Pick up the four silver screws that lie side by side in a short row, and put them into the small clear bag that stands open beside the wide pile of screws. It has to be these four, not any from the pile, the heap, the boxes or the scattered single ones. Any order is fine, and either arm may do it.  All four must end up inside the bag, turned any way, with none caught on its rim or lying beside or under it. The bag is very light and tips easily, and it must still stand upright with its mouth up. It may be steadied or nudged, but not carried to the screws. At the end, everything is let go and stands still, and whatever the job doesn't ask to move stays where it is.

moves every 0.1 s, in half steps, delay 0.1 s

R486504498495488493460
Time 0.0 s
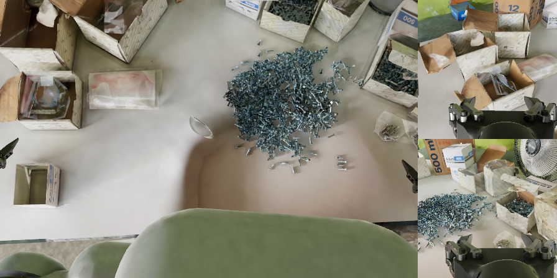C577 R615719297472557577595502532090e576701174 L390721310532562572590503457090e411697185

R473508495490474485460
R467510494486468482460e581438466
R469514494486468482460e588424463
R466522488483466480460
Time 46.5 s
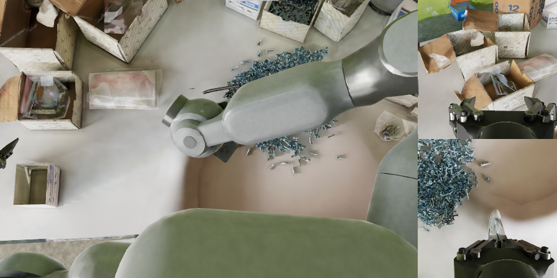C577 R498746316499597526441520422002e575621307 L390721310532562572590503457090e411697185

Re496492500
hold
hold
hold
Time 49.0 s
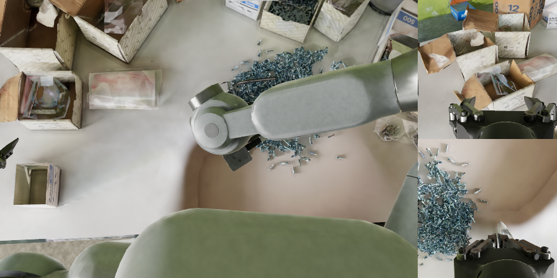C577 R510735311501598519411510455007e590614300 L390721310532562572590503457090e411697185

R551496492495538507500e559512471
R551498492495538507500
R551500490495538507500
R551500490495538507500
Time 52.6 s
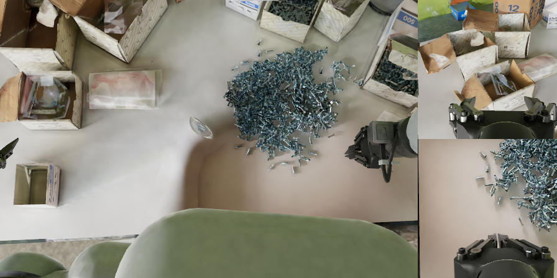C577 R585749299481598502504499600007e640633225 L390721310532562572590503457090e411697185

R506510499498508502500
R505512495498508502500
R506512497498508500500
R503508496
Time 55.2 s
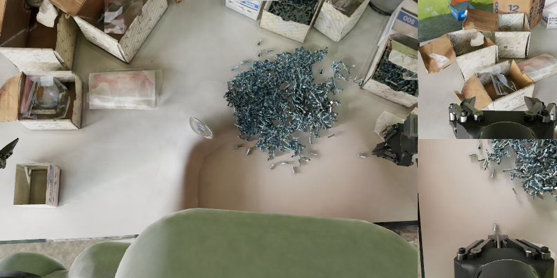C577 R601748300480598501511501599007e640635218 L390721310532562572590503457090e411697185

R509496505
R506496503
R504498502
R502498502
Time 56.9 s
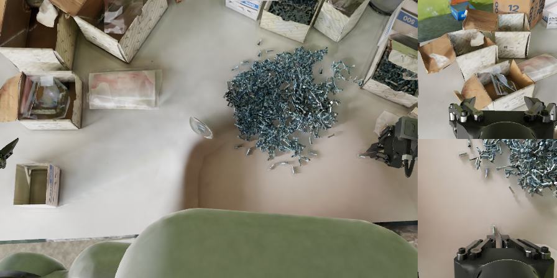C577 R598754301481598504520500598010e640634220 L390721310532562572590503457090e411697185

R491510493
R493510495
R498512496
R498514496
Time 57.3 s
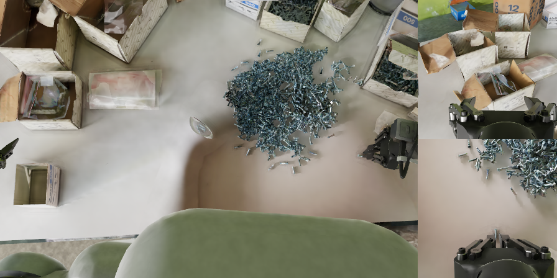C577 R597755300480598504520500598010e640634221 L390721310532562572590503457090e411697185

R500514498
R500510496
R500506496
R500504498
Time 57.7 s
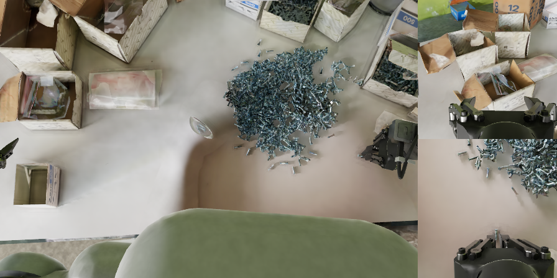C577 R597757300480598504520500598010e640634222 L390721310532562572590503457090e411697185

hold
hold
R498502498
hold
R500502498
R500504498
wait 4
R500502500500502500490
R500502500500502500490
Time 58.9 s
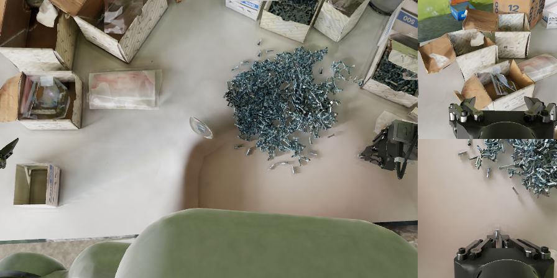C577 R597757300480598504521500598008e640634223 L390721310532562572590503457090e411697185

R502502498500500500495
hold
hold
hold
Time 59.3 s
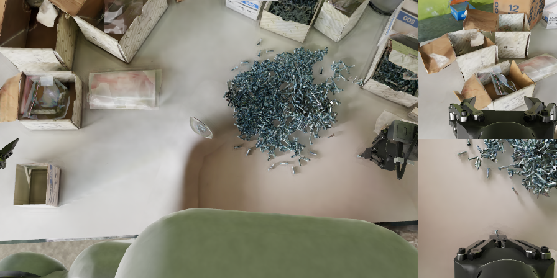C577 R597758300480598504521500598002e640634222 L390721310532562572590503457090e411697185

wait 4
R500488500
R500476500
R490462501504484498499
R482454502507468495499
R469456498507462495499
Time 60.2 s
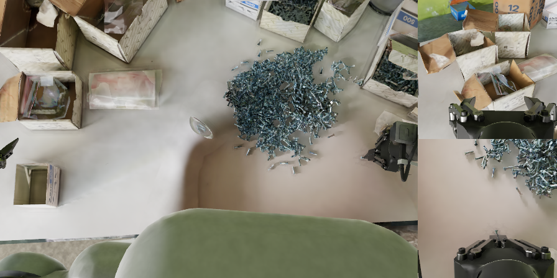C577 R597754298482598502513500599002e640634220 L390721310532562572590503457090e411697185

R463460494507462495499
R455466491507460495499
R452468490507460495499
R450470490505460495499
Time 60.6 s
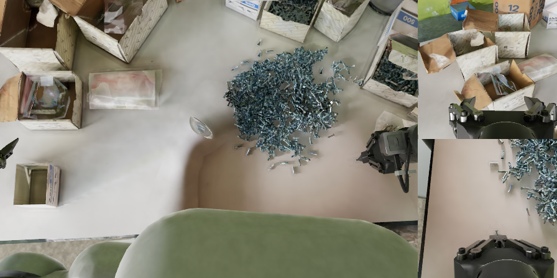C577 R591747296486599502485496599002e640635218 L390721310532562572590503457090e411697185

R450472490505460495499
R449474492507460493499
R445476493507460493499
R441476493505458495499
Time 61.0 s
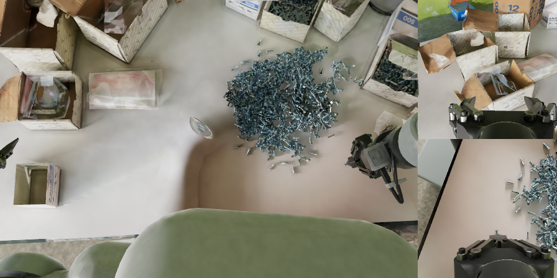C577 R582743293490599502459494591002e640634221 L390721310532562572590503457090e411697185

R443478495505458495499
R443478497507458493499
R441480495507458493499
R437480495505458493499
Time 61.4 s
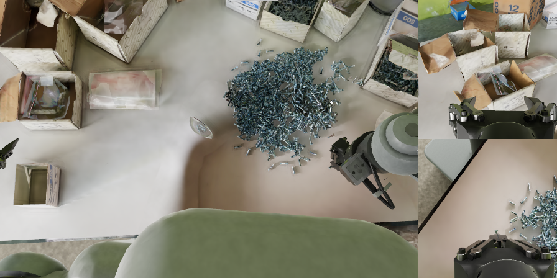C577 R572740291494600504435493576002e640632229 L390721310532562572590503457090e411697185

R439482497505458493499
R437482499507458493499
R437482499505458493499
R436484502505458493499
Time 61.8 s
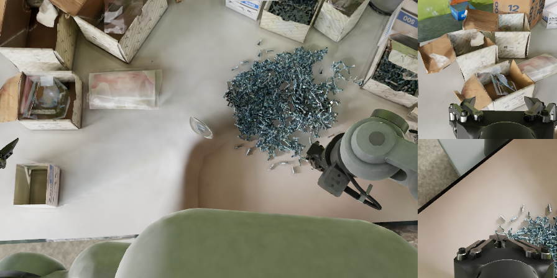C577 R561737290497600506416494554002e638629242 L390721310532562572590503457090e411697185

R434486504507456493499
R434486502505456493499e458462600
R434486504505456493499e450460601
R435486512507458493499
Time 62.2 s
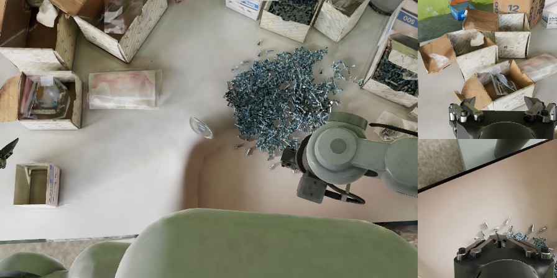C577 R549734291500600509404497529002e632624260 L390721310532562572590503457090e411697185

R433488510505458493499
R429490513505456493499
R431490516507456493499
R432492518507458493499e419466580
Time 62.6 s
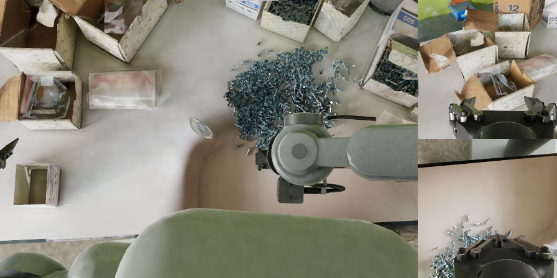C577 R536733293501599513400501500002e620619278 L390721310532562572590503457090e411697185

R432492518505458493499e416464575
R432492524505458493499
R431494528507460493499
R431496530507460493499
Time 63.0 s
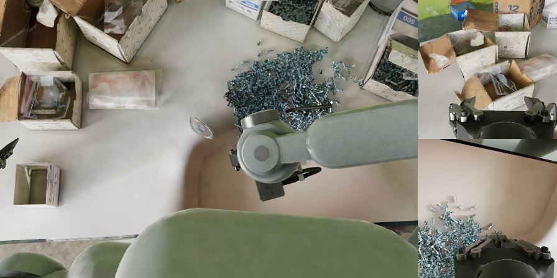C577 R524732297502599517404506472002e605614291 L390721310532562572590503457090e411697185

R431498528507458493499
R431500532507458493499
R431502532505460493499
R438506534505464495499
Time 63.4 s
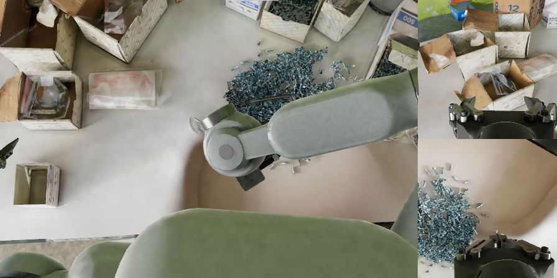C577 R510732304501598522419514444002e590612300 L390721310532562572590503457090e411697185

R449506530505470495499
R460506523503476496499
R473502513502486498499
R481506510502488500499
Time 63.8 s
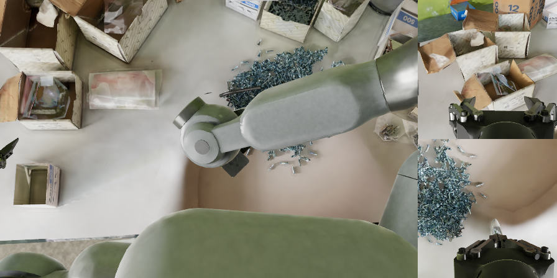C577 R503733309500597524429517432002e582612303 L390721310532562572590503457090e411697185

R481510512502486500499
R485512510500488498499
R487510508500490498499
R489508507502492498499
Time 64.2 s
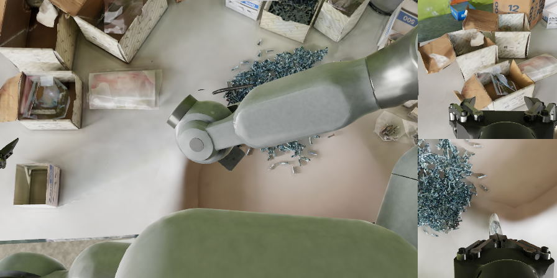C577 R500735312499597525436519426002e580614305 L390721310532562572590503457090e411697185

R491506505502494498499
R491506505500494500499
R491506505500492500499
R493504505500494500499
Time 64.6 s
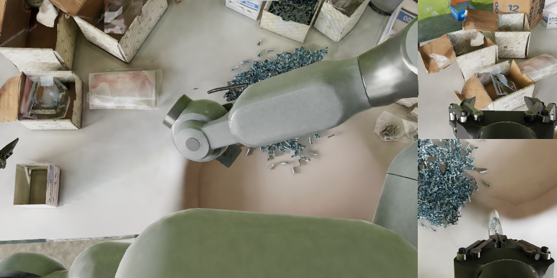C577 R499737313498597526439519423002e578614305 L390721310532562572590503457090e411697185

R494502503500496500499
Re490490501
Re490490501
hold
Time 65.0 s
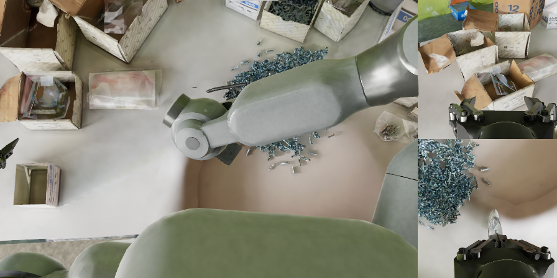C577 R498738313498597525440519422002e578615306 L390721310532562572590503457090e411697185

hold
hold
R497512504
R497526508
R501530506500498500499
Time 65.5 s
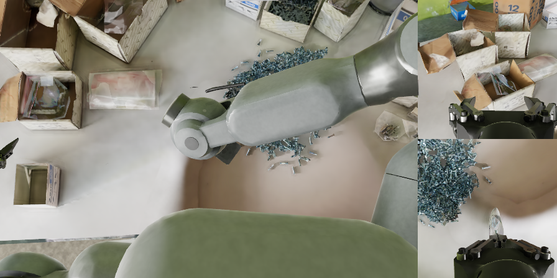C577 R498739315498596526441520422002e577615306 L390721310532562572590503457090e411697185

R500526502
R500520502
R500518502
R500514502
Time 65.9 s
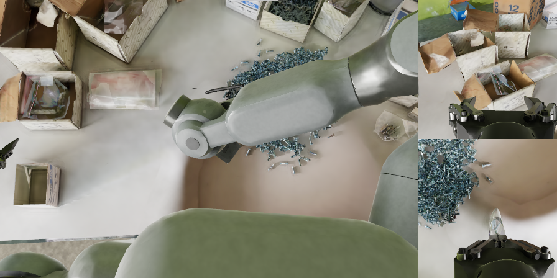C577 R498743316498596526441520422002e576618307 L390721310532562572590503457090e411697185

R500512500
R498512500
R498512500e490500503
R500512500e490500503
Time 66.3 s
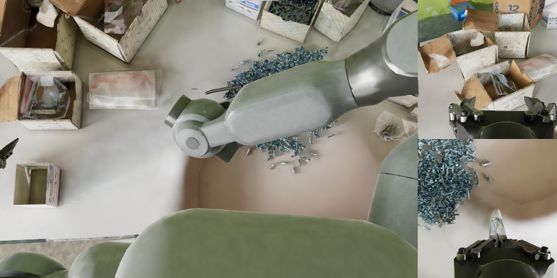C577 R498745316498596526441520422002e576619307 L390721310532562572590503457090e411697185

R502506502
hold
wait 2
R498500500500498500514
R498500500500498500507
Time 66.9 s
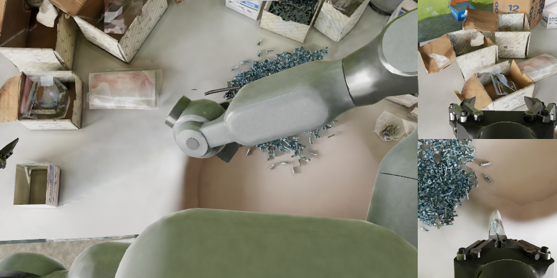C577 R498746316498597526441520421003e575619307 L390721310532562572590503457090e411697185

hold
hold
hold
hold
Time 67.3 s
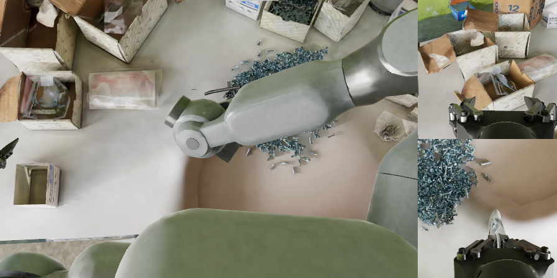C577 R498746316497597526442520421007e575619307 L390721310532562572590503457090e411697185

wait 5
R503462490
R504422479
R499438488
R496474500
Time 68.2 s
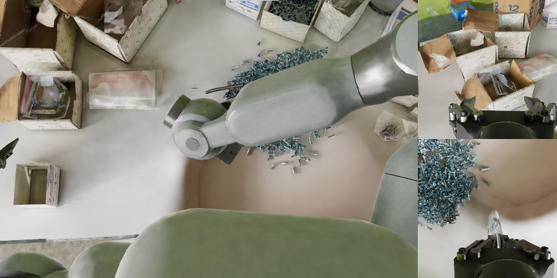C577 R498737314497597526442520421007e576614306 L390721310532562572590503457090e411697185

hold
hold
hold
R505480495500502500540
R511462493500502500540
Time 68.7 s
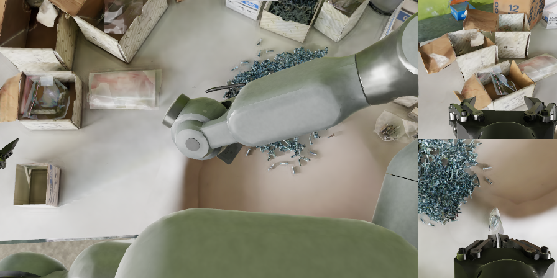C577 R498736313498597526442520421016e578610304 L390721310532562572590503457090e411697185

R526444499502500500540
R540436501502500500540
R553422504500500502540e558420445
R561412503500500502531e564408428
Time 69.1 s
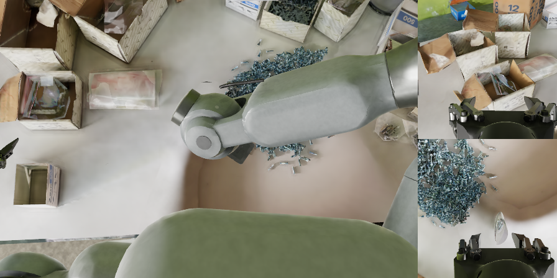C577 R504726312498597525442519421066e584604300 L390721310532562572590503457090e411697185

R544440511504502500516
R515478508504502500506
hold
hold
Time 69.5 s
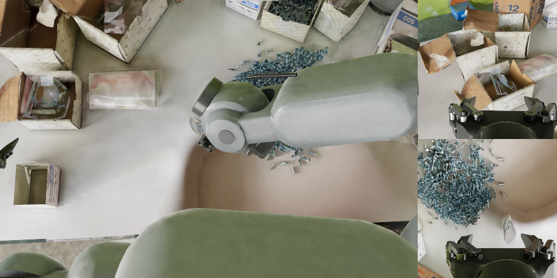C577 R510717313498596526442520421089e590593292 L390721310532562572590503457090e411697185

hold
hold
hold
hold
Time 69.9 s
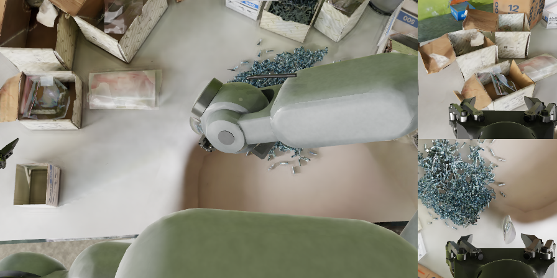C577 R510717313498596526442520421089e590593292 L390721310532562572590503457090e411697185

hold
hold
hold
hold
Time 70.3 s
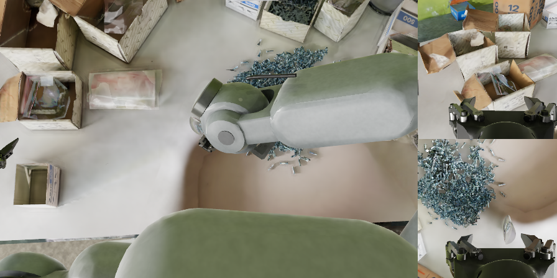C577 R510717313498596526442520421089e590593292 L390721310532562572590503457090e411697185

hold
hold
hold
hold
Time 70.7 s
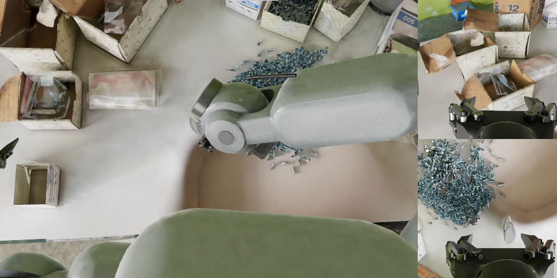C577 R510717313498596526442520421089e590593292 L390721310532562572590503457090e411697185

done
